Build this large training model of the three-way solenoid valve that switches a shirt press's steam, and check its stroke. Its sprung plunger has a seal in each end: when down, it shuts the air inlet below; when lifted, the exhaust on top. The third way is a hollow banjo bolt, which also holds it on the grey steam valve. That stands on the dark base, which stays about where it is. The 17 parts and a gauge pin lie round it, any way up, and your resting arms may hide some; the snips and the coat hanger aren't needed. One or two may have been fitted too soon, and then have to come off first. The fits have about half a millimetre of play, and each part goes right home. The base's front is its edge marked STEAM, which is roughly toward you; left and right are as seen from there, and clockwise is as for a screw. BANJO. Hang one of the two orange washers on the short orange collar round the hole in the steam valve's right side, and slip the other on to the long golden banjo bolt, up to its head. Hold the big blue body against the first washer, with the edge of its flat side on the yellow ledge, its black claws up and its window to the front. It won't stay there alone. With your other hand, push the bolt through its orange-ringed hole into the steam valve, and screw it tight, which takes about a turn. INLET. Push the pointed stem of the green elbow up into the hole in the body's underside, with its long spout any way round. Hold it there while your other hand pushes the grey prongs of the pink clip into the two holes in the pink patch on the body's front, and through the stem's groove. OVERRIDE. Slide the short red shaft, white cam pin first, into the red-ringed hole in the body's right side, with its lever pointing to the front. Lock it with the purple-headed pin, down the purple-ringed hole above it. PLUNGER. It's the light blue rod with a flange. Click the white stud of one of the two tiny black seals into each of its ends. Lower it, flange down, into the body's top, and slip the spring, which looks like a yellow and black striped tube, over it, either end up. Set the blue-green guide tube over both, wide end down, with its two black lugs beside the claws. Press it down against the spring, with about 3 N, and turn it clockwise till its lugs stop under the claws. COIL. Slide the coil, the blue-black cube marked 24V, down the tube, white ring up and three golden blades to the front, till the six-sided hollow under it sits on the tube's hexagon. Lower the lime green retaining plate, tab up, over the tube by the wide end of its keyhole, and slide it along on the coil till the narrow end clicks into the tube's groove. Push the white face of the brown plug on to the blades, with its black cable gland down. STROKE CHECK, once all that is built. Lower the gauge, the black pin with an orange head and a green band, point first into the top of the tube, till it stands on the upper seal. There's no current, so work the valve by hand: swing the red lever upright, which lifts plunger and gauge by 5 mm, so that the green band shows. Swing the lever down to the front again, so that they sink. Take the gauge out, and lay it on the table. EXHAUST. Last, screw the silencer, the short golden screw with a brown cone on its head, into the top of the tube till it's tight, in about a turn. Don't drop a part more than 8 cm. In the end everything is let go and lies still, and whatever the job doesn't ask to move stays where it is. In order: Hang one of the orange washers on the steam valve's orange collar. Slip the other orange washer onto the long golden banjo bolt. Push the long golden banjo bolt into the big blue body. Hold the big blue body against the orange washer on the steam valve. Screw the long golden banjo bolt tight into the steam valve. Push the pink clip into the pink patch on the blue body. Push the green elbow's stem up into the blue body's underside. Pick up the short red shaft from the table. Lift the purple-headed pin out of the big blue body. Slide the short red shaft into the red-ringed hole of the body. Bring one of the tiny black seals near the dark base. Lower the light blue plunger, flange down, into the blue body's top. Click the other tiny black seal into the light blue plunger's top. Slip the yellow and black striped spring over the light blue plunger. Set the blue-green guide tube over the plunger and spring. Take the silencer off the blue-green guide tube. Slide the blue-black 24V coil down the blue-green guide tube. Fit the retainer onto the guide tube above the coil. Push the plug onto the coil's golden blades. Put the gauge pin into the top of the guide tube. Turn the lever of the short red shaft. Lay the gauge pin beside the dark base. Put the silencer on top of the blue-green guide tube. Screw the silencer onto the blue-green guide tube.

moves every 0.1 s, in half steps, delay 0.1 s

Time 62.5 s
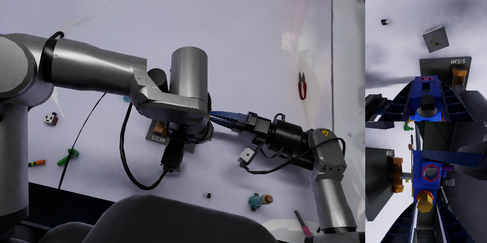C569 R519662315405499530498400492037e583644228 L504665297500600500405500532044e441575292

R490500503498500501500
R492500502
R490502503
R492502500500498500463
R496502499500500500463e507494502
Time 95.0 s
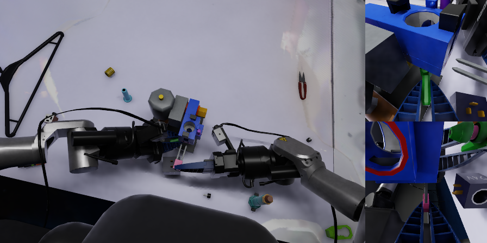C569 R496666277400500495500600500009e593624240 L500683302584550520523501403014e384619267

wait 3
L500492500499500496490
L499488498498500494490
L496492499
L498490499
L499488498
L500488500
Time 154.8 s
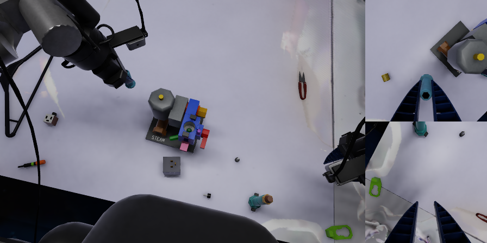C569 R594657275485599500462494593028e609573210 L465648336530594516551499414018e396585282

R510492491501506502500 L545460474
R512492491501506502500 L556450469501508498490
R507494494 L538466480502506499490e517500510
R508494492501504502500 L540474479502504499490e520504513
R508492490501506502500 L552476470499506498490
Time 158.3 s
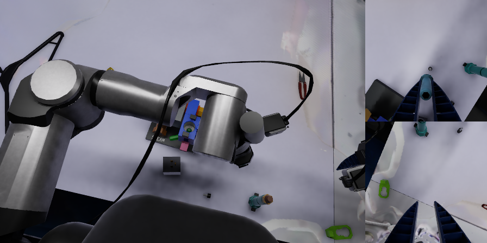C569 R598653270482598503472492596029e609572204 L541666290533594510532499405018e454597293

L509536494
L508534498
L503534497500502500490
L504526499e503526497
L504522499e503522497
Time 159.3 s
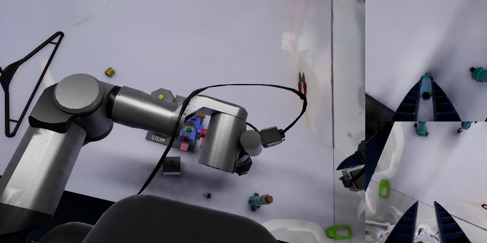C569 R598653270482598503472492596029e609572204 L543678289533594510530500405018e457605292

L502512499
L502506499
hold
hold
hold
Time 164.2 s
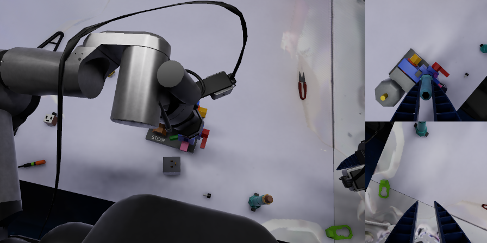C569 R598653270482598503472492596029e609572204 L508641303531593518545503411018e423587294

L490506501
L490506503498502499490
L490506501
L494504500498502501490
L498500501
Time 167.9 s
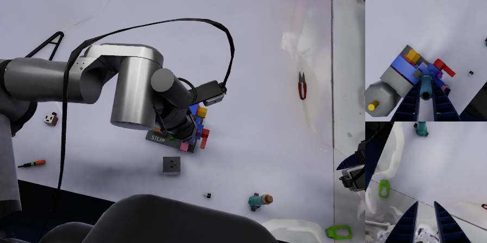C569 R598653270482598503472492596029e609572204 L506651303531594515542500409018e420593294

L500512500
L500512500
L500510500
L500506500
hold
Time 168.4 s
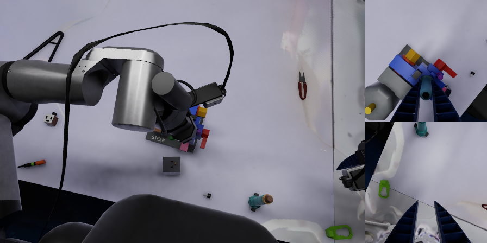C569 R598653270482598503472492596029e609572204 L506653303531594515542500409018e420594294

hold
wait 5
R486502495497498511511 L500500500500500500514
R471504493493498520511 L500500500500500500509
R462512487491498529506 L500500500500500500506
R452516484495496536500
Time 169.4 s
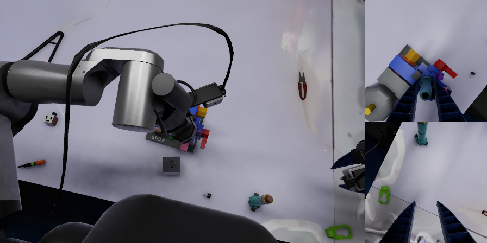C569 R592654269468595499471491595039e609572205 L506653303531594515542501409027e420594294

R455520477498500538500 L495490497
R457522476499502537500 L493480496
R460524473504504538500 L486456495
R462526473506508538500 L481440492
R467530467505512536500 L483436484502512501500
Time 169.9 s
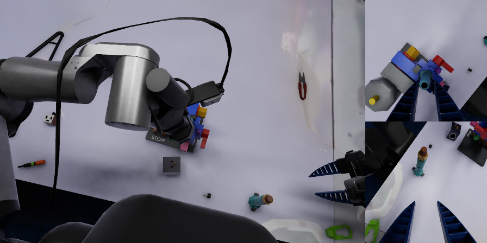C569 R579658264436577503477477595039e610575204 L503646301531594515543500410027e419591293

R467532467507512535500 L487442472502524508500
R471532466506514531500 L501476456503528510500
R475532467503516528500 L516508444502528508500
R481524474501512520500 L512520449500522506500
R484524477500512516500 L514528457500516506500
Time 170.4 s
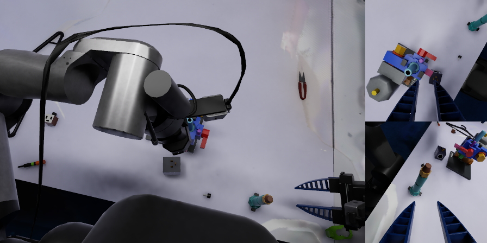C569 R572664257419556516495467594039e611578201 L503642291528596509522503402027e423587294

R480522480503514520500 L519540454500518506500
R479526475501516520500 L520544449499520504500
R479526476501516520500 L519546454499516504500
R480526478501518520500 L521550453500516506500
R482526478499518519500 L521550455499516504500
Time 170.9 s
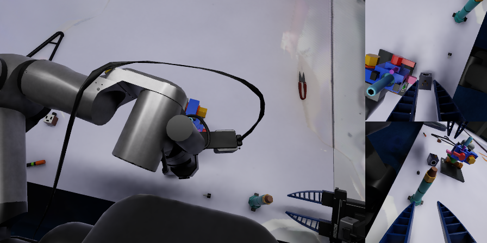C569 R567668254413539531516462591039e611583201 L509653279524597505507504400027e431592295

R484526477496518518500 L520552458497516505500
R484524479496520518500e503536489 L518556458497516505500
R484522479496520518500e502538485 L519554462499514504500
R487520483496520518500 L518556464499516504500
R486520487494520518500 L520558466497516505500
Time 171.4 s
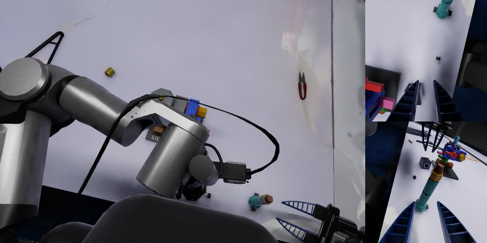C569 R563673250415526546537468587039e612590200 L514667269522598501492503400027e441599295

R489520488494518516500 L517556471497514505500
R491514488494512510500 L510536483499510502500
R492516492493518512500 L506526490501508502500
R488520495489528520500 L506528492501508502500
R487516489491516515500 L503520495
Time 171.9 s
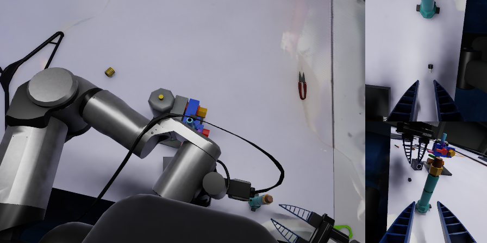C569 R562677250423519561557479579039e612596198 L517677264519598498482502402027e446605294

R490512492490514511500 L503518497499504502500
R496512501489518513500e497516480 L505520497498506501500
R491512496489516513500e497518480 L503520495498506501500e505520497
R496508499494510508500 L501512498
R494506502495508505500 L503508497
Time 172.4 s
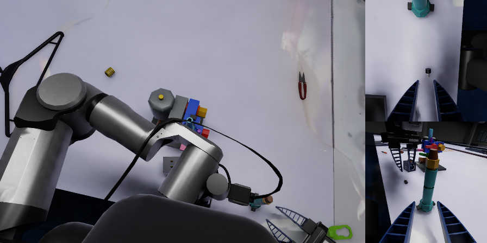C569 R560679249429517568568490573039e612600196 L518681263518598496478500402027e448608294

R495504505493510506500 L504510499501502502500
R493504506494510508500 L501512498501504502500
R493506506494510508500 L501512498
R493506506494508508500 L503512497500504500500
R495504503493506506500 L502510499
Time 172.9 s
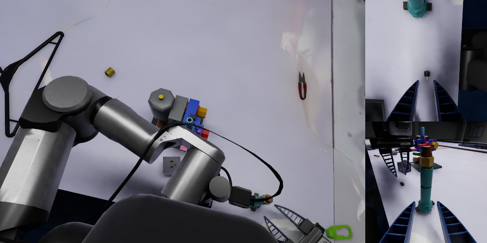C569 R560680251434516573574498567039e612601195 L519684262518598496476500403027e449609293

R496504501 L500506500
hold
hold
hold
L504516499
L506532498498496501500
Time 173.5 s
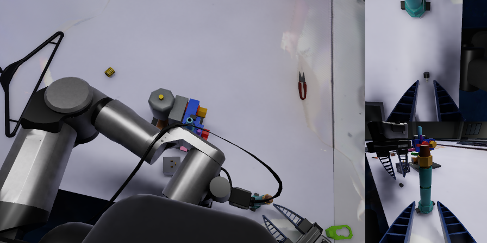C569 R559681251435517574575500566039e612602195 L520686262518598496475501403027e449611293

L503538497
L504534499
L504522499
L502512499
L500504500501500502473
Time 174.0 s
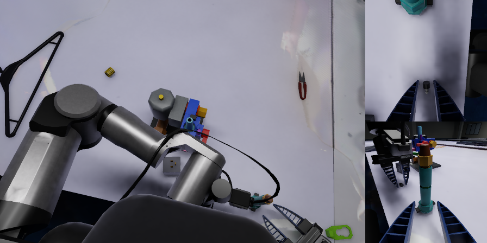C569 R559681251435517574575500566039e612602195 L521693262518598495477499403027e450614292

L500502500501500502473
L500500500500500500487
L499500502502500499488
L499500502502500499488
L498500501500500500488
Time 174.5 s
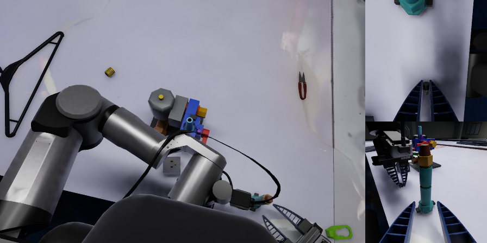C569 R559681251435517574575500566039e612602195 L521693261517598496477500403012e450615292

L499486498495502497490
L502470493490502492490
L507468488483502482490
L508474483477506475490
L505474486476504471490
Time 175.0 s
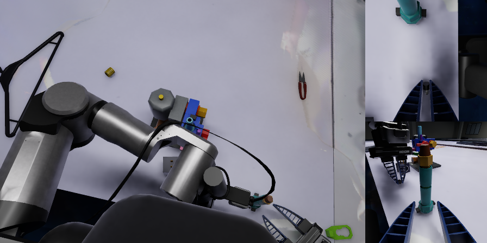C569 R559681251435517574575500566039e612602195 L521687259528595483473491404012e441615292

L506470490477502469490
L505468495479500468490
L504464499481498468490
L502460506483496467490
L501458510485492467490
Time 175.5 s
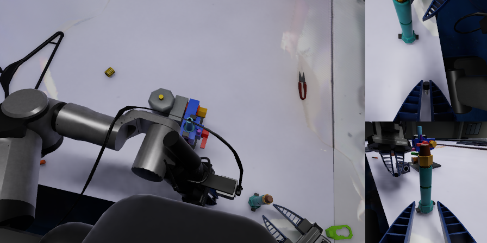C569 R559681251435517574575500566039e612602195 L523678258554578467467483407012e421620290

L500454515489490466490
L500452516491490465490
L498450523493486465490
L496450526493484467490
L493450529496482468490
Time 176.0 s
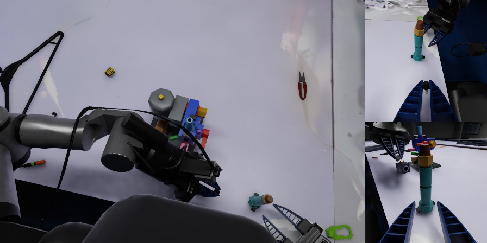C569 R559681251435517574575500566039e612602195 L523665263578554469472486405012e403623281

L494448533498480468490
L491450536498478469490e450516451
L490450540499476471490e454518450
L486450543501476471490
L485452545503474472490
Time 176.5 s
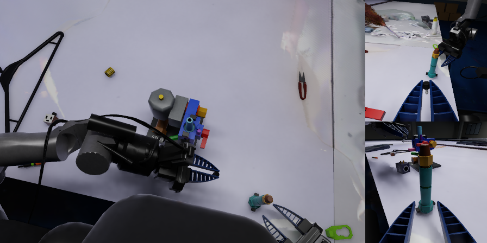C569 R559681251435517574575500566039e612602195 L521651273595528486488492401012e391626270

L484456548504472474490
L481458546506472476490
L480462549505470478490
L478466549505472478490
L476470550507472480490
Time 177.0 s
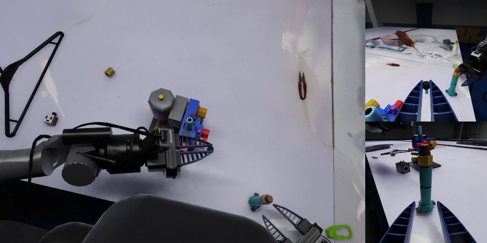C569 R559681251435517574575500566039e612602195 L517640286599506513513496401012e384629260

L474476550509470479490e495546443
L483488529505482486490e500540454
L482496527501482489490
L480492534505480488490
L479496532503482489490
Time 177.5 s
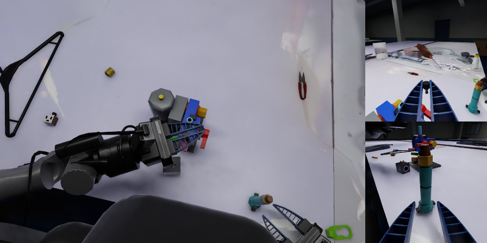C569 R559681251435517574575500566039e612602195 L511637296594492533533499405012e383635251

L488498518502490493490
L491504513503492495490e504514484
L489504515503490495490e506516482
L489506515503490495490
L493504512503492495490
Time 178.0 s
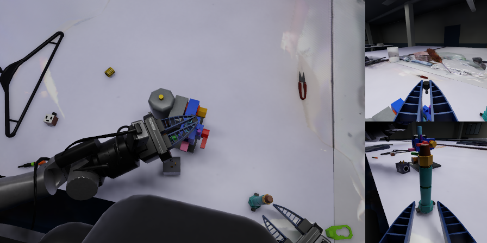C569 R559681251435517574575500566039e612602195 L508637301590485541541500409012e384638248

L494504510501494498490
L492502508501494498490
L492502510501494498490
L494504510501494498490
L495502505
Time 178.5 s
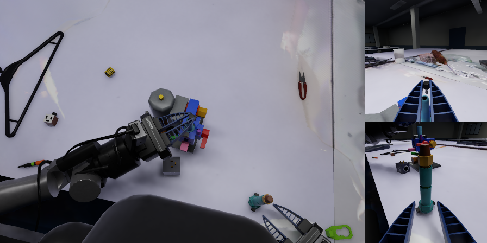C569 R559681251435517574575500566039e612602195 L506638303587483545546500411012e385639247

hold
hold
hold
L498506501501500498490
L498510501501500496490
L500508500
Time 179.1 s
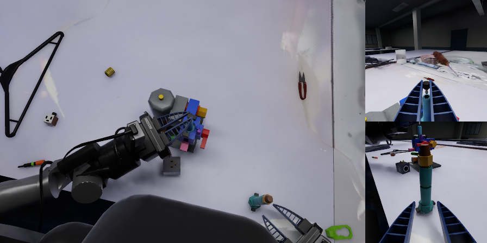C569 R559681251435517574575500566039e612602195 L506639304587481546547499412012e385639247

L500506500
L500504500
L500506500
L500504500
L500506500
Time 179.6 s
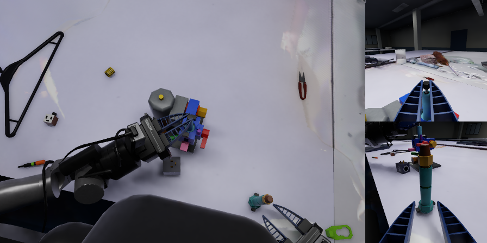C569 R559681251435517574575500566039e612602195 L506641303587481546547499412012e385639248

L502506501
L502506501
L500504500
L500508500
L500510500
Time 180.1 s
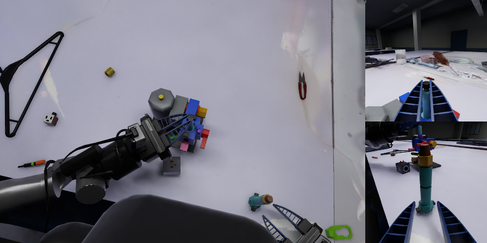C569 R559681251435517574575500566039e612602195 L506642304587480546547500412012e385639248

L502510499
L502508499
L502506499
L500508500
L500508500
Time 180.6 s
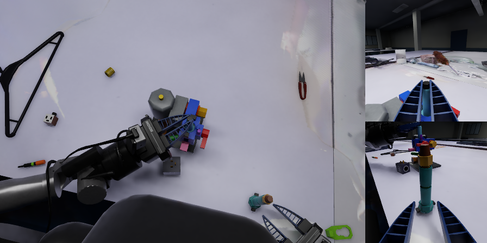C569 R559681251435517574575500566039e612602195 L506643304587480546547500412012e386639249

L500508500
L500508500
L500508500
L500508500
L500508500
L500508500
L500508500
L500508500498500501518
L500508500498500501518
L502506499501500502513
hold
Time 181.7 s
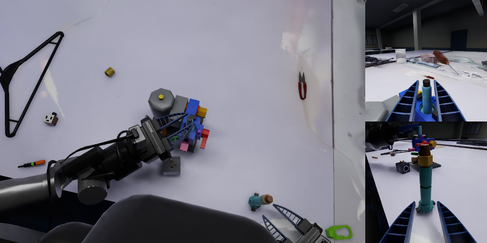C569 R559681251435517574575500566039e612602195 L506644303587481546547500412028e385639249

hold
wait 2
L490502494
L481504491
L462512481497500503500
L446516475493498506500
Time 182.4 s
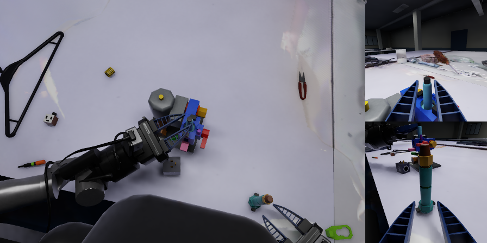C569 R559681251435517574575500566039e612602195 L502645302587481546547500412028e382635248

L437524490491494513500
L434526507488492516500
L434524515489492515500
L459514509494494508500e480468480
L461514516494496508511e486474487
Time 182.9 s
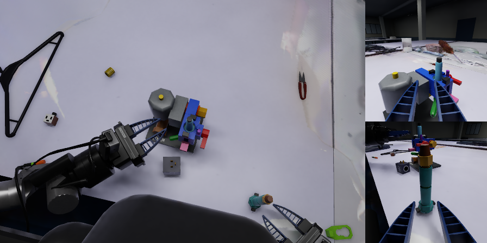C569 R559681251435517574575500566039e612602195 L487650302585494552552498415028e374622244

L449520526492494508512
L438526533493494512506
L460518521496496507500
L463516524498496507500
L451522534494496508500
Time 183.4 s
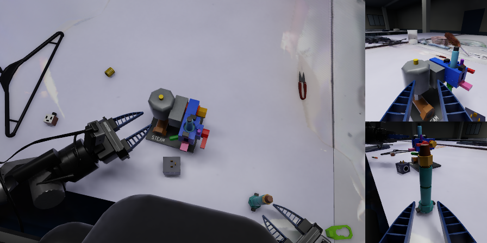C569 R559681251435517574575500566039e612602195 L475655309583503556556496417040e371614243

L442526540495494512500
L465516524498496507500
L465516526495498505500
L454522537494496508500
L445526543497494511500
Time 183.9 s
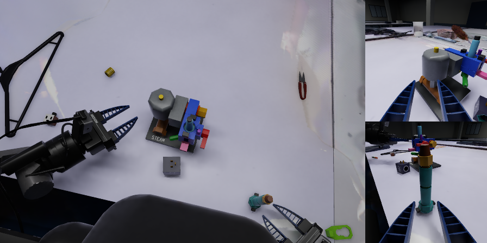C569 R559681251435517574575500566039e612602195 L463661317580512559560495420040e370607246

L467516525498498507500
L468516529495498505500
L457522540494496508500
L448526547496494509500e501498504
L466516529498496507500e500504500
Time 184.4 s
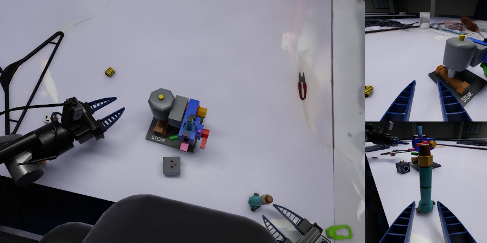C569 R559681251435517574575500566039e612602195 L452667326577519561563496422040e370605248

L469516531498496507500
L459524540494496508500
L453528550494494510500
L469516533498496507500
L473516532497496505500
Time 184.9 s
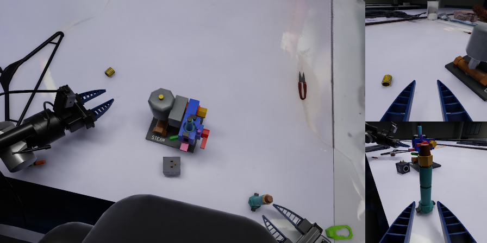C569 R559681251435517574575500566039e612602195 L443672335573527563566497425040e371605251

L464524543494496508500
L458528552494494510500
L474516536498496507500
L478520535496496507500
L471528547492494510500
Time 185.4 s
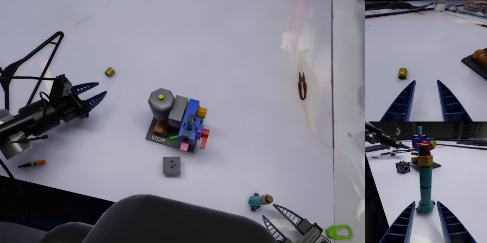C569 R559681251435517574575500566039e612602195 L435678345568535564569497428040e374607255

L470526551492494510500
L481516538496496507500
L492516531496496509500
L499518529494496508500
L503514526496496507500
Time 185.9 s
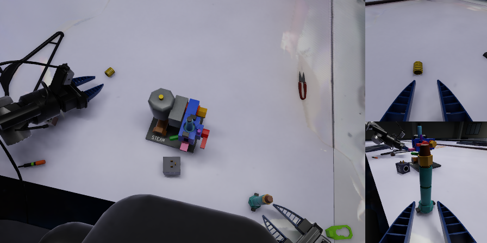C569 R559681251435517574575500566039e612602195 L430684355562544565573498432040e377609261

L502512522498496507500
L502510516497498503500
L502508514497498503500
L501506512
L503506512499498502500
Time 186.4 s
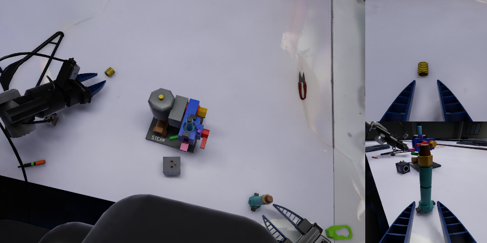C569 R559681251435517574575500566039e612602195 L430687359559548565575499434040e379609264

L501508510497498505500
L501506512
L500502508
hold
hold
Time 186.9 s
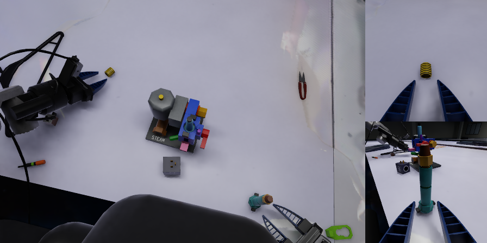C569 R559681251435517574575500566039e612602195 L430688361557550565575500434040e381610267

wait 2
L509508512
L518516522498498501500
L523516525
L519516524
L512512515
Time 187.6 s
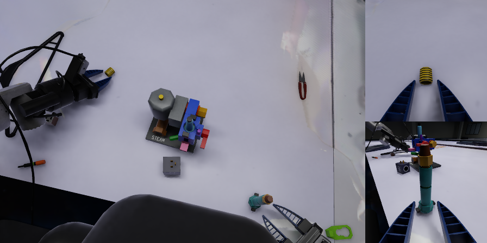C569 R559681251435517574575500566039e612602195 L434691366556551565576499435040e384613269

L508506508
L503500503500500500460
L502500501500500500460
L500500500500500500475
L500500500500500500476
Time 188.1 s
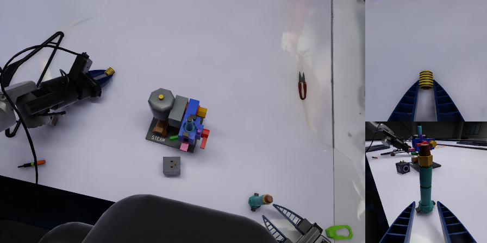C569 R559681251435517574575500566039e612602195 L435692367556551565576499435024e385613270

L500500500500500500476
L500500500500500500476
L507472502501496496490
L514444507502492491490
L537422499497486482490
L556418485490480476490
L569420472481484474490
L569424463477488475490
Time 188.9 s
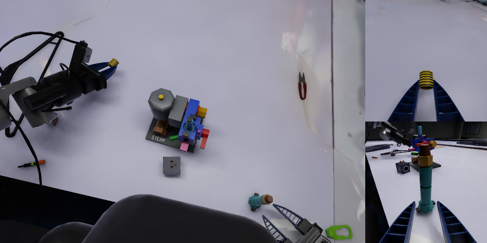C569 R559681251435517574575500566039e612602195 L446675364555547569583481447024e381607267

L570426459476490479490
L573430454472492480490
L574432452470494481490e507432513
L573434448471494483490e509436512
L573436446472494487490
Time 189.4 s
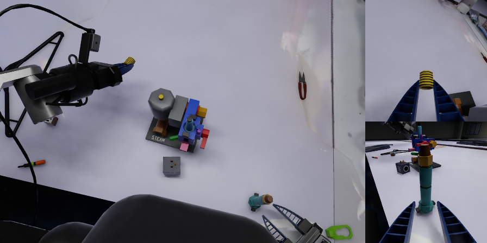C569 R559681251435517574575500566039e612602195 L464658352558555560581454464024e380595267

L574440443469494485490
L545462466455470464490
L514482492443446447490
L498502499438440444490
L500502500437438442490
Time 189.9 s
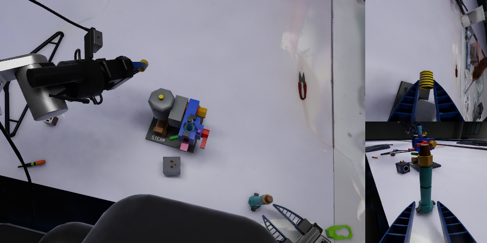C569 R559681251435517574575500566039e612602195 L473650345560558554559421519024e381591268

L500502500437438442490
L500500500437440442490
L499500498437440442490
L498502501437438442490
L520488480455464464490
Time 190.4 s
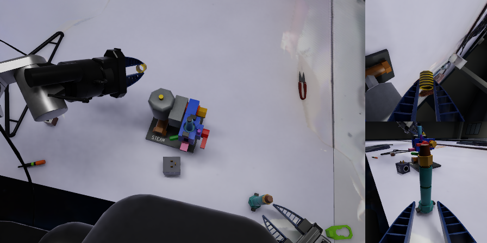C569 R559681251435517574575500566039e612602195 L473650345560558555483441579024e380594268

L542472462474488486490
L550462462481496492490
L550464460482496494490
L549464456480492495490
L547464459482494494490
